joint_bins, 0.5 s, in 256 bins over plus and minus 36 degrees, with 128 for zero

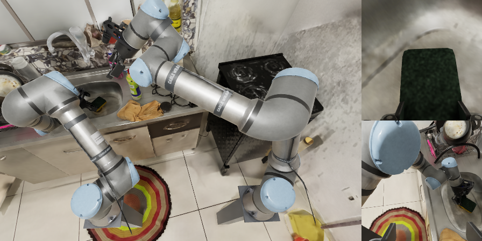R joints -33 -112 -65 -56 113 -29, 444 281 494, -4 67 -74, 100 6 0, 88. L joints -49 -142 -98 -21 60 75, 676 587 -68, 42 -30 -85, -59 -81 -1, 65. Camera -128 30 1039, 52 -3 -85, -3 -100 2

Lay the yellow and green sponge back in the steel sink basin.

128 128 128 128 128 128 255 128 124 127 134 128 124 75
